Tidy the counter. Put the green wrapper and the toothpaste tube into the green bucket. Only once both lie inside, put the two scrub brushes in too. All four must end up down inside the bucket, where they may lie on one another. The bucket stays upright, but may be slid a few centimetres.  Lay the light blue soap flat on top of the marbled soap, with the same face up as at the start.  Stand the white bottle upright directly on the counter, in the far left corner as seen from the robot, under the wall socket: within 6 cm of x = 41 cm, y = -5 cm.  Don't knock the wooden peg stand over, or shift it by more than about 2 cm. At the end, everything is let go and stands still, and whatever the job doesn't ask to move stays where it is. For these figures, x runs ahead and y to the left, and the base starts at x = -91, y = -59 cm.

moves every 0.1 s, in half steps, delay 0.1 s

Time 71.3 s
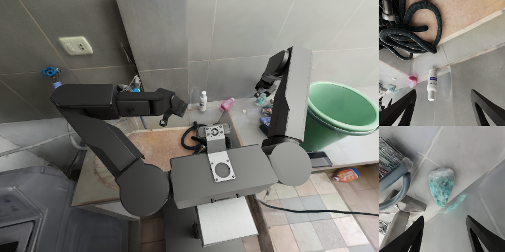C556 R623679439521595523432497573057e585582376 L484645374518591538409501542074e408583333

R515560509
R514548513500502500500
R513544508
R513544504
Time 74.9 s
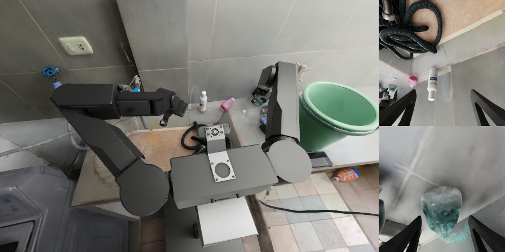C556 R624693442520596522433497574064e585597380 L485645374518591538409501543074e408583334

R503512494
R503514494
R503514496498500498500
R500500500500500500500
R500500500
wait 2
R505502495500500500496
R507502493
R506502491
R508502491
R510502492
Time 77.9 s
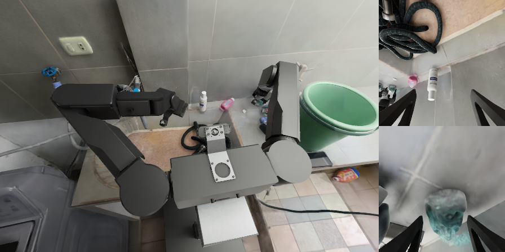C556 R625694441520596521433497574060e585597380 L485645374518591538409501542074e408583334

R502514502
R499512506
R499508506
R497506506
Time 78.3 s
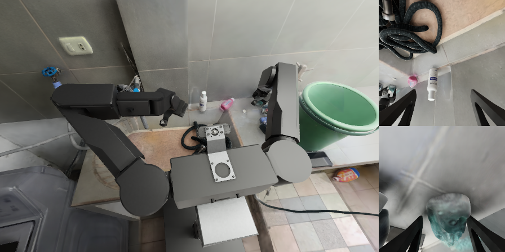C556 R625696440520596521433498574060e585598381 L485645374518591538409501542074e408583334

R497506506
R497506506
R497506506
R497504504
hold
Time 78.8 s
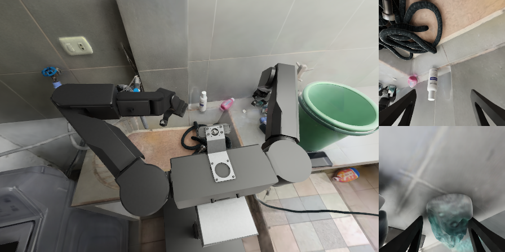C556 R626696440521596521433498574060e585599381 L485645374518591538409501542074e408583334

R497500504
hold
hold
hold
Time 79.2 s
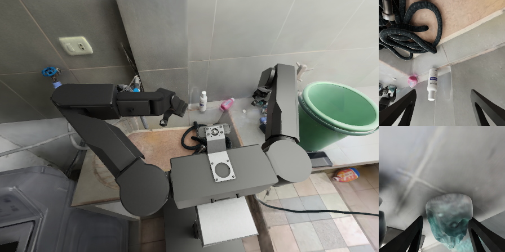C556 R626696441521595521433498574060e585600381 L485645374518591538409501542074e408583334

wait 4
R498500500498500500460
R498500500498500500460
R496498501500500500460
R498498500500500500460
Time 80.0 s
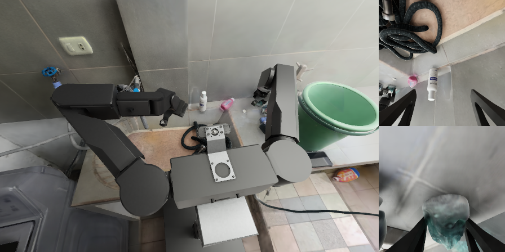C556 R626697441522595520434499575049e585600381 L485645374518591538409501542074e408583334

R496498499500500500460
hold
hold
hold
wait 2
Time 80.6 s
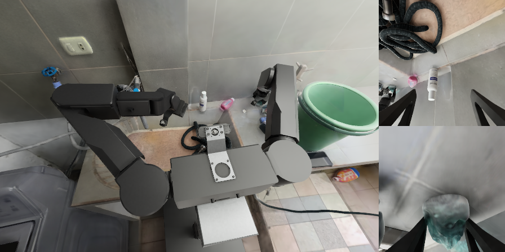C556 R625696441521595521433499574049e585600381 L485645374518591538409501542074e408583334

R507500495
R507500495
R507498495
R503498496
hold
R503500496
hold
R503500496
R503502496
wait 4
R501480494500498500490
R499460492
R493430481500486500490
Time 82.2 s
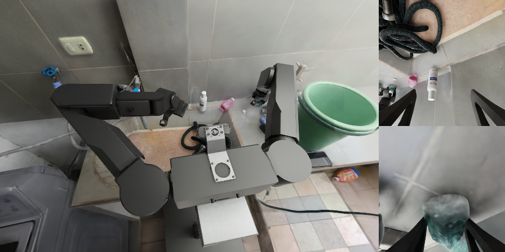C556 R624695439520596520433499574049e585595380 L485645374518591538409501542074e408583334

R492406478504474499490
R487400457502466500490
R488412441500460500490
R488424429498460500490
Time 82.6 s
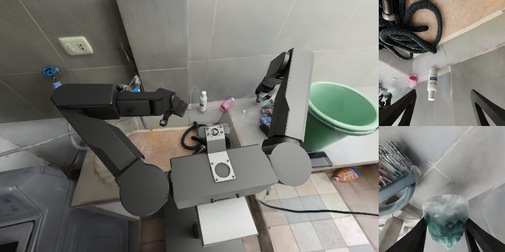C556 R621677433515595527416498554049e588576373 L485645374518591538409501542074e408583334

R490424427496458499490
R500406429491462503490
R510388431489468502490
R526374444488478500490
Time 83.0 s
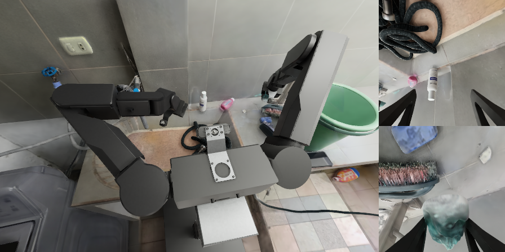C556 R620661419506597524404499527049e592558361 L485645374518591538409501542074e408583334

R531372449484484499490
R540372460484490497490
R546366468482496497490
R559366474485498495490
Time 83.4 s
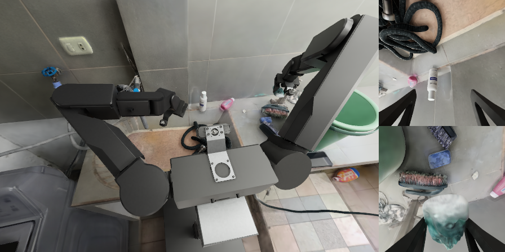C556 R624640404500600504402499519049e595545348 L485645374518591538409501542074e408583334

R572360482487498492490
R586372473489500492490
R599386469492500490490
R615414457493502493490
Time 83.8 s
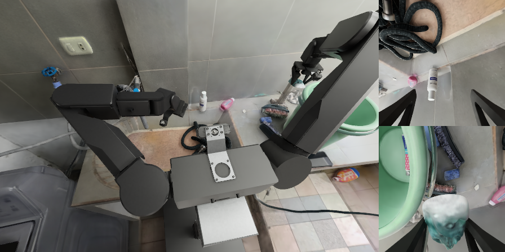C556 R636619396503599488401504514049e600541339 L485645374518591538409501542074e408583334

R626436453497504491490
R631464446499506492490
R631478446501506492490
R627504447501504494490
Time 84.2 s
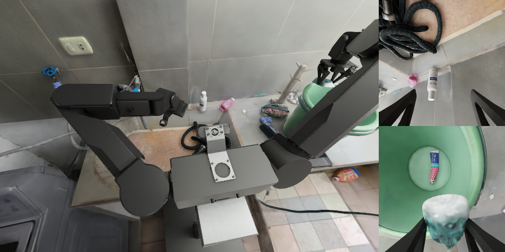C556 R658614384505598482401507513049e611543334 L485645374518591538409501542074e408583334

R625520449503504492490e557538498
R605552456503506492490e547542512
R592572459498506489490
R559602476497502495490
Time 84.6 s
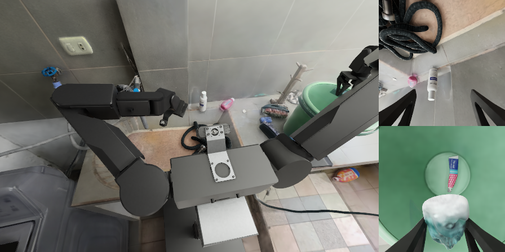C556 R677625375507598483401509514049e622551334 L485645374518591538409501542074e408583334

R539618485497504495490
R522622488499502496490
R508624489503500496490
R502624488506500499490
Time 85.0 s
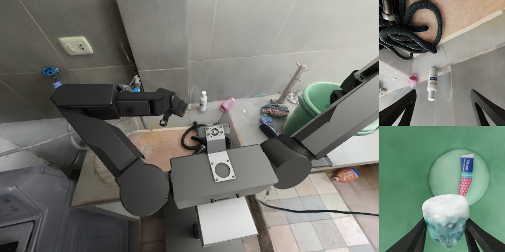C556 R683650373509599486402511516049e628562339 L485645374518591538409501542074e408583334

R498622486506500499490
R500610490509500497490
R495602491506500499490
R499586492506500499490
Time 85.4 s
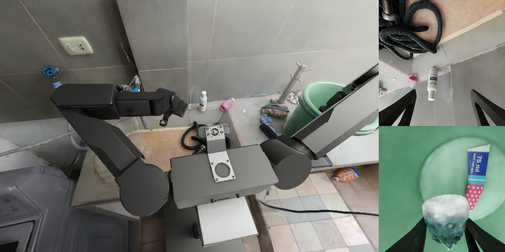C556 R682673371509599493402510518049e634571342 L485645374518591538409501542074e408583334

R501576494509498497490
R503562494507500497490
R501552496505500497490
R504538499505498497490
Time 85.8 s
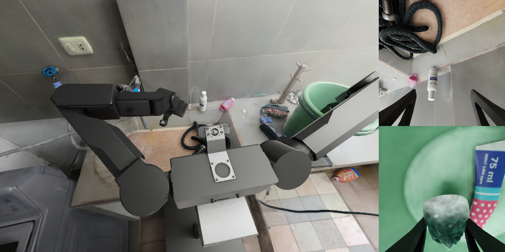C556 R682687370510599499402510518049e637579342 L485645374518591538409501542074e408583334

R504530499504498499490
R506514501
R507506497
R509502495
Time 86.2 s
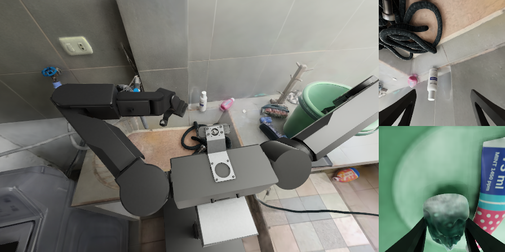C556 R681691371510599502402510518049e639582342 L485645374518591538409501542074e408583334

R509502495
R509502495
R509500497
R509498497
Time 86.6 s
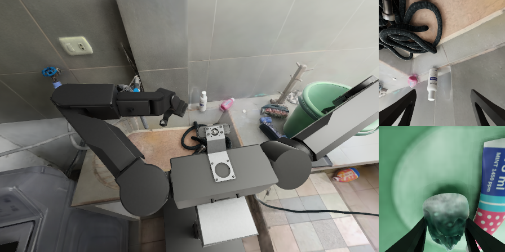C556 R681691371510599502402510518049e639582342 L485645374518591538409501542074e408583334

R509498497
R507498497
R504498499
R504498501
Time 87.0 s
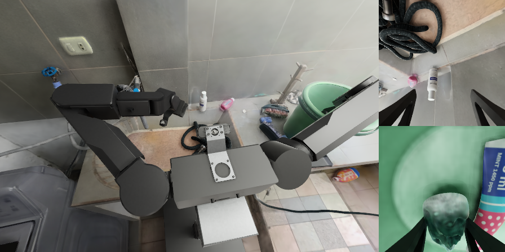C556 R682691371510599502402510518049e639582342 L485645374518591538409501542074e408583334

hold
hold
hold
hold
R500498500500500500514
